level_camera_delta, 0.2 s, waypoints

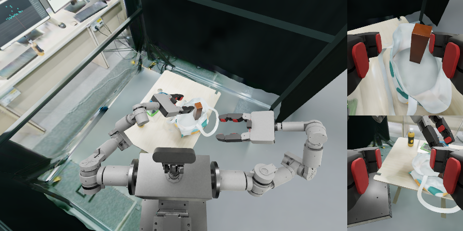R 271 979 436, -85 49 21, 24 0 97, 106. L 83 1118 700, 65 62 44, 55 1 -83, 106. Camera 1346, -1 88 47, 100 1 0

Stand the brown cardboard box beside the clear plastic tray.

R500500500 L545503491509510493500
